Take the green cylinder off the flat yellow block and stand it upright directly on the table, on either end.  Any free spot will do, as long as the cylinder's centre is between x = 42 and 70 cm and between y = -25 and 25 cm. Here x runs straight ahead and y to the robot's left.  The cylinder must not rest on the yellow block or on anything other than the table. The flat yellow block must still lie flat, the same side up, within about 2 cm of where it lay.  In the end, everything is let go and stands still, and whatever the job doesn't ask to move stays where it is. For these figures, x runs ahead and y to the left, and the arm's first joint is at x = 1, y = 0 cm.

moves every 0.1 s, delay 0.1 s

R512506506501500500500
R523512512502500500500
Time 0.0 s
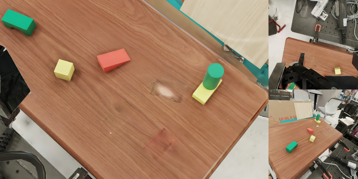C570 R465601281504597474413516547088e381515214

R535517518503500500500
R543520520503500501500
R547520521503500501500
R539514516
R540514516502500501500
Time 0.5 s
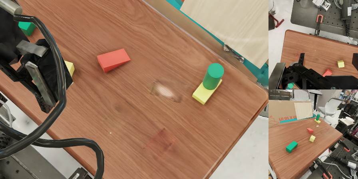C570 R475608287504598479413514548088e388513220

R541514518503499501500
R545516520503499501500
R537513515
R538515517503499501500
R539517519504499501500
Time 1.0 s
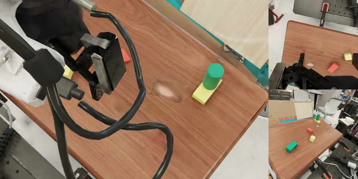C570 R487614293503598481413512548088e399511229

R543519522505500501500
R534515517504500502500
R536517518504500502500
R538518520504499502500
R542520522505499501500
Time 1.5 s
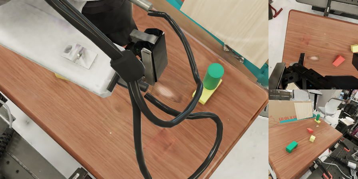C570 R498620299503599484413510549088e409512238

R535516517504500501500
R536519518504500501500
R538520519504500501500
R542522522505499501500
R534518517504499502500
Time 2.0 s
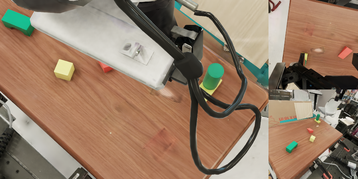C570 R510628306502599489414508550088e419516246

R536521517504499502500
R538522518505499501500
R541525521505499501500
R534520517504500501500
R534523517504500501500
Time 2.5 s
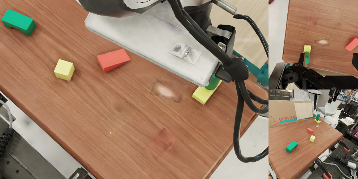C570 R520635310501600492414505550088e428521253

R536525518505499501500
R539529520506499501500
R533523516505499501500
R532527516504499501500
R530527517504499500500
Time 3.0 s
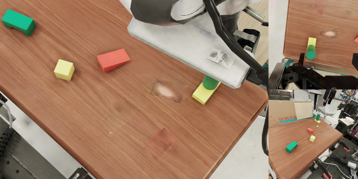C570 R530645315500600495414503551088e438528260

R529527518504499500500
R526525517504499500500
R521519513504499501500
R518516511504499501500
R515513509503499500500
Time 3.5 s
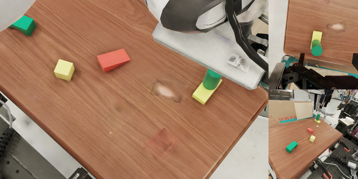C570 R537654319500600497414501551088e445536264

R514512509503499500500
R511511508503499500500
R510510508503499500500
R510509507503499500500
R510509507503499500500
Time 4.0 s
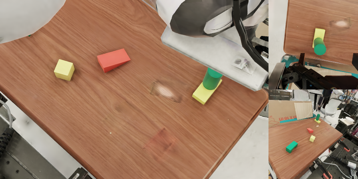C570 R539658320500600497414502551088e448539266

R510508506503499501500
R508506506503499501500
R507504505503499501500
R506502505
R505500504
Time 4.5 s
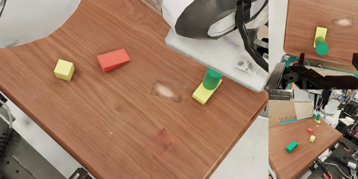C570 R541661321500600497414502550088e449541267

R504500504
R504500504
R504500503
R503500502
hold
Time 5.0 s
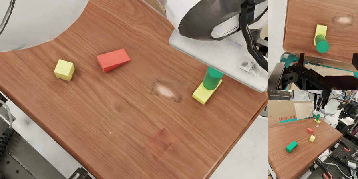C570 R542660322500600500413500550088e450541266

hold
hold
hold
hold
hold
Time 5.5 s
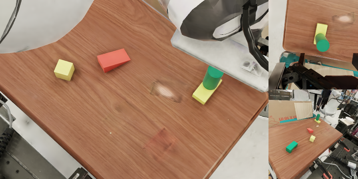C570 R542661322499600500413500550088e451542267

hold
R500512497
R500523496
R501532495
R502534497
R502531498
R502524499
R503518500
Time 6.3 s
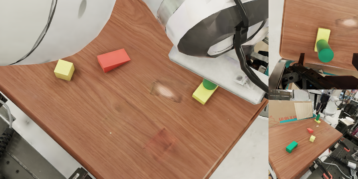C570 R542671321498600499413499550088e453546268

R503513501
R503510501
R503510502
R503510502
R503511502
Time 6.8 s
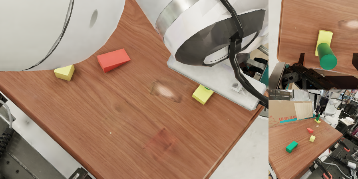C570 R542676320499600499413499550088e455549269

R503509502
R503506502
R503503502
R503501502
R503500502
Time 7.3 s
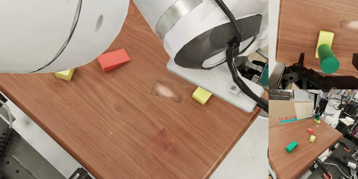C570 R542678321499600499413499550088e455550269

R502501501
hold
hold
hold
hold
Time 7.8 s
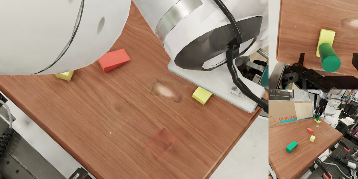C570 R543678321499600500413500550088e456550269

hold
hold
R500499500500501500460
R500499500500501500460
R500499500500500500460
R500499499500500500460
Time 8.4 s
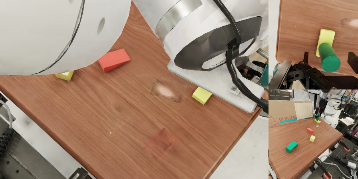C570 R542679321499600500413499550065e456550269

R500499499500500499460
R500499499500500499460
R499499499500500500460
R498500499499500500465
R498500499499500500471
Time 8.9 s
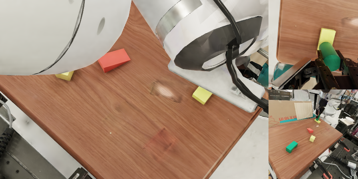C570 R543678321500600500413500550030e455550269

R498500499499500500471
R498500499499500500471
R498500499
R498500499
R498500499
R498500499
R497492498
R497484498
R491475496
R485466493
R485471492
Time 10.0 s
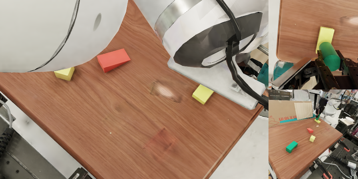C570 R542676322500600501413500550027e455549269

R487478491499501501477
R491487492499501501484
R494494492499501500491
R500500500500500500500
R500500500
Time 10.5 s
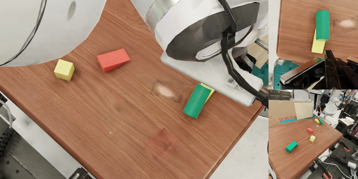C570 R539671321500600501413499549000e452544267

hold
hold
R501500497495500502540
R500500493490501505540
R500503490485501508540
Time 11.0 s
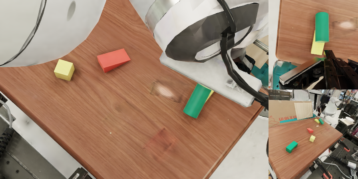C570 R538671320498600499413499549008e452545268

R504506490481502510540
R506515491480502510540
R508524491479502510540
R510523496485502506534
R511524498488502503525
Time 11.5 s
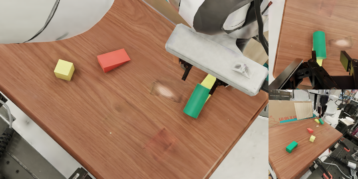C570 R534673314483596476413497550060e455552273

R510521499491501502515
R509517498492501502506
R508515499495501501500
R508513499496501499500
R507512499497501499500
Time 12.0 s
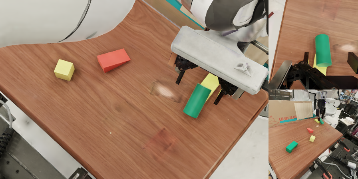C570 R535680313480593469414498550075e458561276

R506510500
R506510500
R506510500
R507509501
R507507501
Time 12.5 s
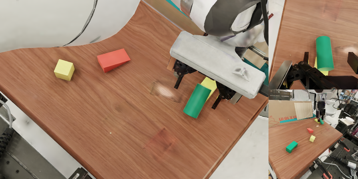C570 R534682311479593468414498551075e458562276

R508505502
R508504503
R508504503
R508504503
R508504503
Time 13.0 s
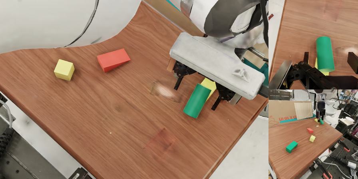C570 R534683311479592468414498551075e458563276

R506504502
R504503502
R502501501
hold
hold
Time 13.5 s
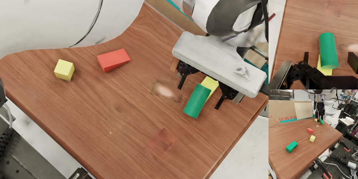C570 R536684312481593468414500551075e459565277

hold
R498499499
R498499499
R498499499
R498499499
R498499499
R498499499
R498499499500500500460
R498499499500500500460
R498499499500500500460
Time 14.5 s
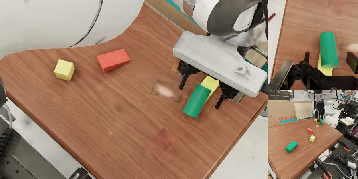C570 R536684312481593468414500551067e459565277

R498499499500500500460
R498499499500500500460
R498499499500500500460
R498499499500500500468
R498499499500500500470
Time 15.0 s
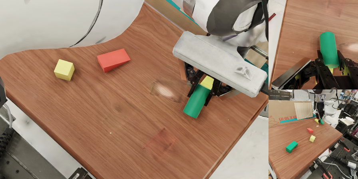C570 R536684312481593467414500551030e459565277

R499499499500500500470
R499499500500500500470
hold
hold
hold
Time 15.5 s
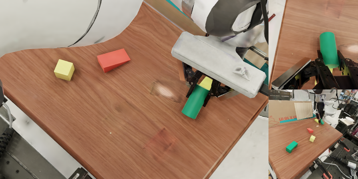C570 R536683312481593467414500551030e458564277

hold
R501494500
R500489500
R495479498
R489472497
R488476496
R490483496
R492492496
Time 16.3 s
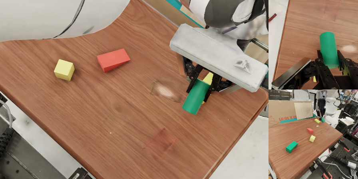C570 R535677312482593468414501551030e457559276

R495498496
R497501497
R498501498
hold
hold
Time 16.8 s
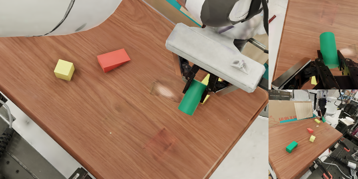C570 R533676311481593468414500551030e455557275

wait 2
R498497500506500497490
R496496501512500493490
R491494500519500489490
R484492498523501488490
R477491496525501489490
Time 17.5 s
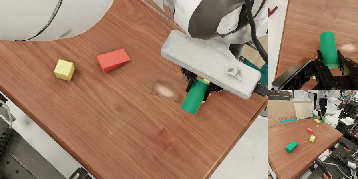C570 R535676312490597476414503551030e453551273

R473490495527499489490
R473491495527498488490
R475492495527498487490
R478493494526498487490
R481494494525499486490
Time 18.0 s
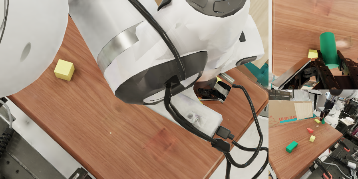C570 R528675313506600508415501552030e448536261

R486495493524499485490
R491495492523499485490
R495498491521499486490
R502497492516499488490
R507500496518500488490
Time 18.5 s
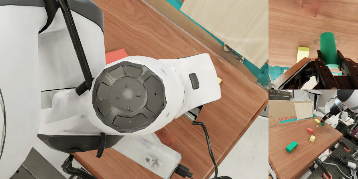C570 R521674312521591536414499551030e452534243

R510503500520501487490
R512505504522501487490
R513508504518501490490
R516509503513502493490
R517506504508502495490
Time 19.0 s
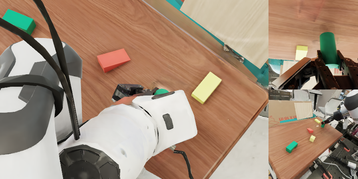C570 R519677310530579553413500550030e464548219

R517503505505502496490
R519502505503502496490
R520501502502502496490
R520503501502502497490
R520502500502501497490
